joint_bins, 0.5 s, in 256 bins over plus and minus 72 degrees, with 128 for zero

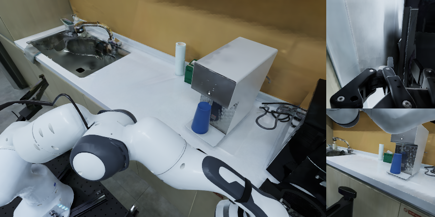R joints -45 57 -26 -77 112 123 -31, 509 -692 37, 89 -18 -42, 41 -10 91, 30. Camera 69 -517 751, 54 45 -71, 64 -77 0

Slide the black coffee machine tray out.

128 128 128 128 129 127 127 137
